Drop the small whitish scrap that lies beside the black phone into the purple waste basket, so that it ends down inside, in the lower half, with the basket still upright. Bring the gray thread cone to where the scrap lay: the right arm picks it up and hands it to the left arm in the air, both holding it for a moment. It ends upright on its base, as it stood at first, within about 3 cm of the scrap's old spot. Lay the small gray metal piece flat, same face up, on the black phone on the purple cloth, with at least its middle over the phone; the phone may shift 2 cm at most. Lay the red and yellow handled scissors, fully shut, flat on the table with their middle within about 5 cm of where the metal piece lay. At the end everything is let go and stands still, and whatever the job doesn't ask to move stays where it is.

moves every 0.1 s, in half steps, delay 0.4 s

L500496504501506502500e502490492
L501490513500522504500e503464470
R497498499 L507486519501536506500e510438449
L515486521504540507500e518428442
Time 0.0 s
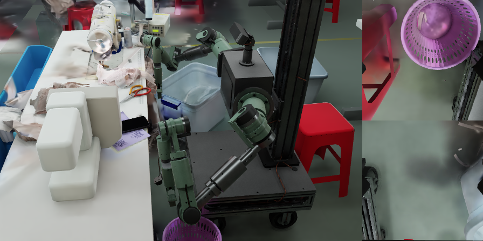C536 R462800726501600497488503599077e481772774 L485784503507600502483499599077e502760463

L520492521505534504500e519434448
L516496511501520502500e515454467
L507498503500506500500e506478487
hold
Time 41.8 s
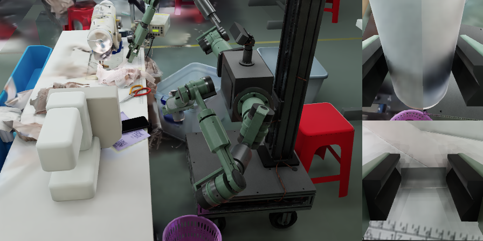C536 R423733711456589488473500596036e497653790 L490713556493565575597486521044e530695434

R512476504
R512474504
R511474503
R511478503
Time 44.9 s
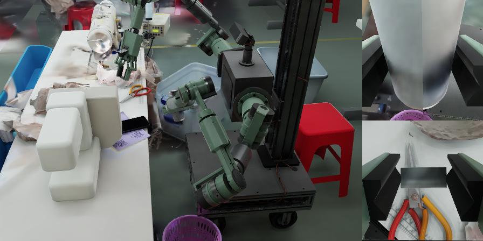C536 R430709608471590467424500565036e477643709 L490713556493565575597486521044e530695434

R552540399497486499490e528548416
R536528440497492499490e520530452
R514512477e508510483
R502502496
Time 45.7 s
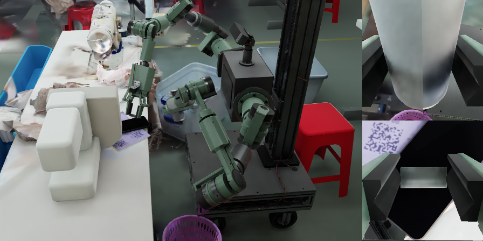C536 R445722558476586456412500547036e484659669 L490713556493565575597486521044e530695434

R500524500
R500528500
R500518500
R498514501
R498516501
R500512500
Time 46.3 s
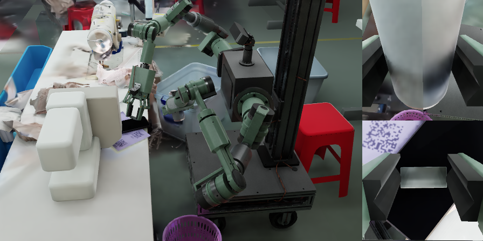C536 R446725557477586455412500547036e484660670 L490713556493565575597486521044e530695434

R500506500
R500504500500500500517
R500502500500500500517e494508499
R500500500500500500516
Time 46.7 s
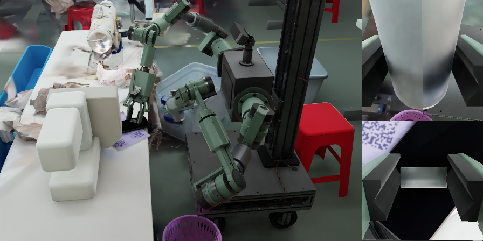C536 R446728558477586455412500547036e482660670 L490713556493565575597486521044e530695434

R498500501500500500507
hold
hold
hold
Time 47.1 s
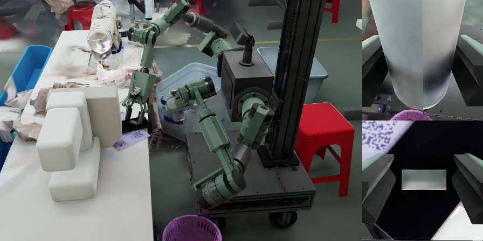C536 R445729557476586455412500547047e482661670 L490713556493565575597486521044e530695434

R500492500
R500484500
R504478502
R507476507
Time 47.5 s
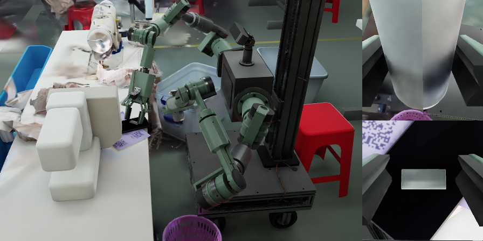C536 R445729557476586455412500547050e482661670 L490713556493565575597486521044e530695434

R508474509
R505474511
R506474510
R508474509
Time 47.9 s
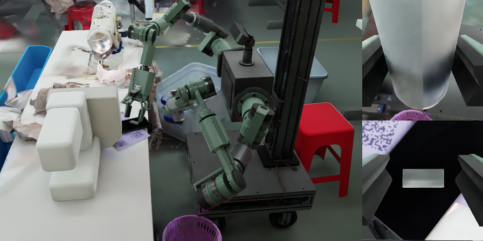C536 R445726558476586456412500547050e482660671 L490713556493565575597486521044e530695434

R505474508
R504482507e497500502
R502492503e496506500
hold
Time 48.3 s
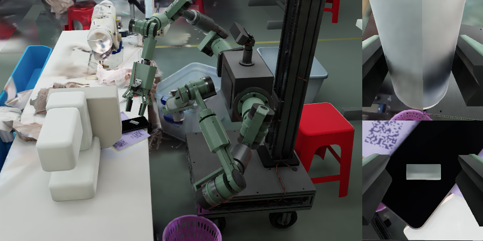C536 R447721560476586455412500547050e483657673 L490713556493565575597486521044e530695434

hold
hold
R475506563512504497500e486488527
R436524707534512486500e458460599
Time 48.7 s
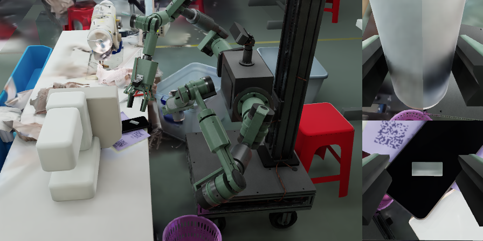C536 R448717561477586455412500547050e483656675 L490713556493565575597486521044e530695434

R429534818547518473500e444446660
R463526769537514472500e460462636
R484504618513508487500e485484563
R498498520
hold
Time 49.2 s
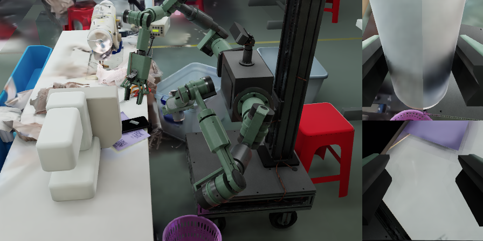C536 R440721591482594472414499552050e478652685 L490713556493565575597486521044e530695434

hold
hold
R498512497500500500490
R494524494500500500490
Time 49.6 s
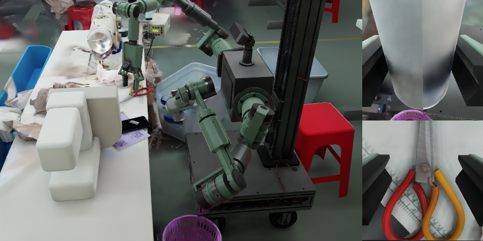C536 R436723616489598484417500556050e474648700 L490713556493565575597486521044e530695434

R494526494500500500492
R493526497
R493528497
R496518498
R500516496
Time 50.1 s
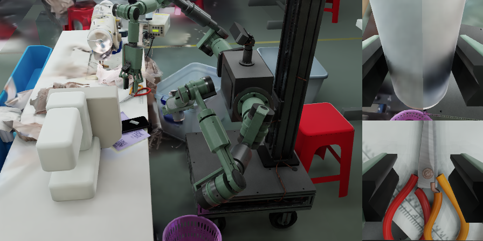C536 R436726615489598483417500555039e473648700 L490713556493565575597486521044e530695434

R499522494
R498518497
R499510498
R500504500500500500461
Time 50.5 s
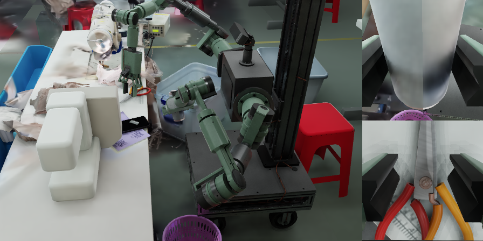C536 R435731614489598483417500556039e472650700 L490713556493565575597486521044e530695434

R500502500502500499461
R500498500502500499473
R500498500500500500481
R500500500500500500481
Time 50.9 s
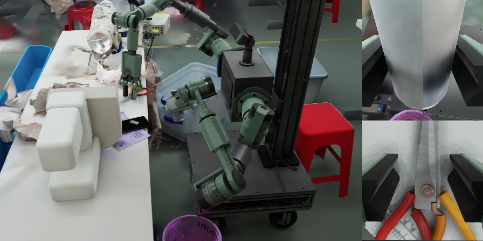C536 R435734613489598483417500555033e471651699 L490713556493565575597486521044e530695434

R500500500500500500481
R504492502
R507484503
R511480503
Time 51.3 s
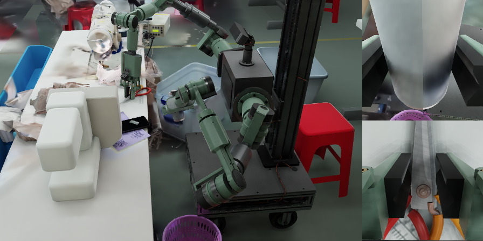C536 R435733613489598484417500556019e471651699 L490713556493565575597486521044e530695434

R515478502
R517478501
R517478501
R517476504
R517476504
R515478502
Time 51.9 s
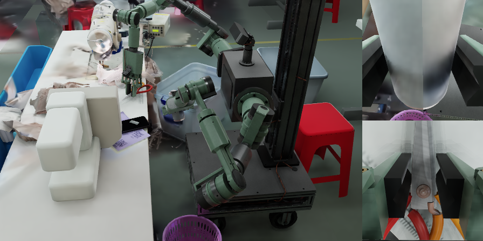C536 R437730614489598484417500556019e473649699 L490713556493565575597486521044e530695434

R517478501
R510486501
R502496499
hold
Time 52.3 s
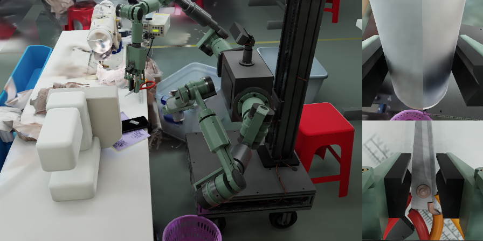C536 R441725614489598484417500556019e475647700 L490713556493565575597486521044e530695434

hold
R496488517501498502490e504490514
R489454561503494505490e520466547
R486412613504488510490e543438588
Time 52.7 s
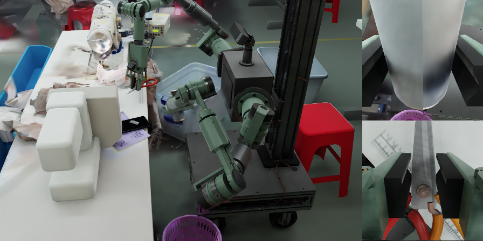C536 R443722614489598484417500556019e477644702 L490713556493565575597486521044e530695434

R491386656505486511490e565424622
R511378684505484508490e583428644
R533382692501482506490e594442658
R550402681497482502490e597462656
R559424654493482500490e589484643
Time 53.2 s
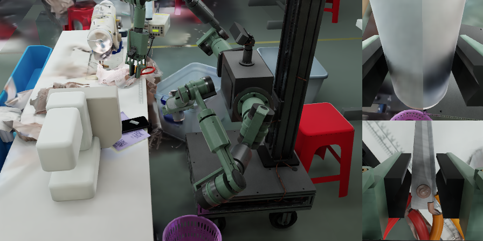C536 R441710632486598486413494549019e483637714 L490713556493565575597486521044e530695434

R555452614492484498490e567500611
R537474567493490497490e542504568
R513490525e516502525
R502498503
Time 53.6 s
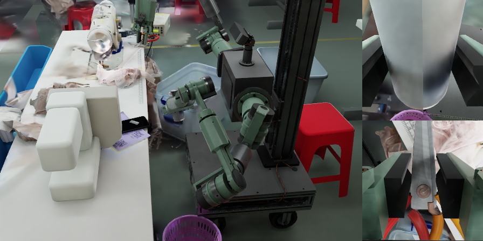C536 R449688671485598484407491536019e500626744 L490713556493565575597486521044e530695434

hold
hold
hold
R476520510e491506508
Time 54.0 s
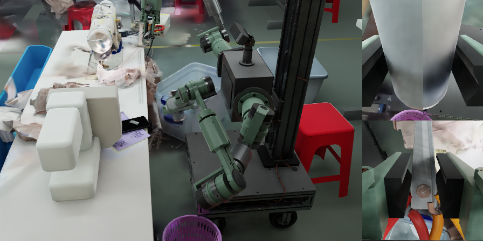C536 R455683683488597481405494530019e508626758 L490713556493565575597486521044e530695434

R421572540498498497490e462522522
R373636579497496492490e435542536
R363678609501496490490e425554542
R392678617504498491490e434552539
R438624586505500492490e459536525
R480550536e483516511
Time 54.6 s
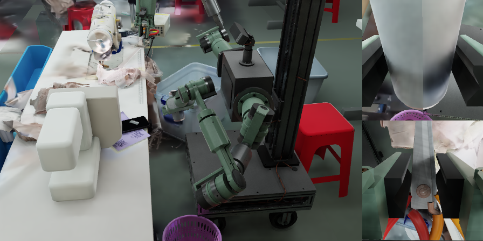C536 R444694689490597479404496527019e504629760 L490713556493565575597486521044e530695434

R497510507
hold
hold
hold
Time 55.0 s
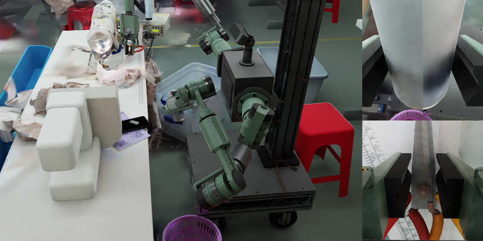C536 R425724709496598482403501525019e492638767 L490713556493565575597486521044e530695434

R500512500
R500522500
R500528500
R500528500e488522522
R500522500e488524522
R499522503
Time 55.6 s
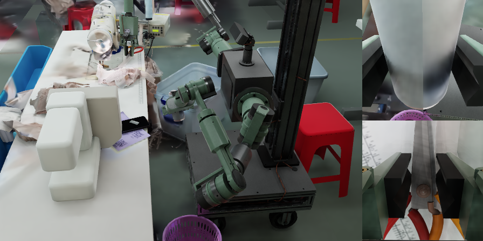C536 R425726709496598481403500525019e492639768 L490713556493565575597486521044e530695434

R501522502
R500514500
R500508500
R500504500500500500520
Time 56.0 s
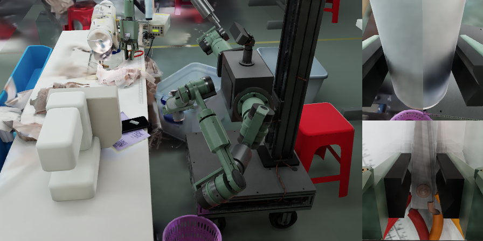C536 R425731709496598481403500525019e490642771 L490713556493565575597486521044e530695434

R500502500500500500520e498508508
R500500500500500500518e498508508
R501500502500500500505
hold
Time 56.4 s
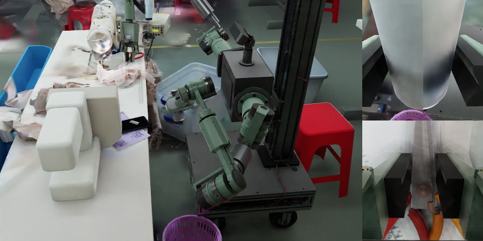C536 R425734709496598481403501525019e489643771 L490713556493565575597486521044e530695434

hold
hold
R500490500
R500482500
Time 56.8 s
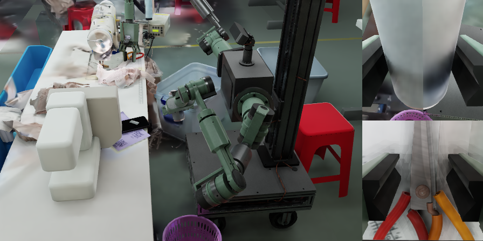C536 R425734709495598481403500525037e489643772 L490713556493565575597486521044e530695434

R506478501
R510476501
R512474500
R514474500
R510480501
R510480501500500500505e505504511
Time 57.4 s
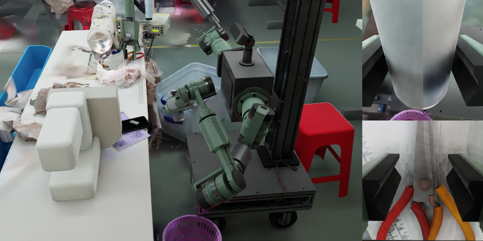C536 R426730709496598481403500525037e490643772 L490713556493565575597486521044e530695434

R513476501500500500505e507504512
R513474501
R513476501
R510480501
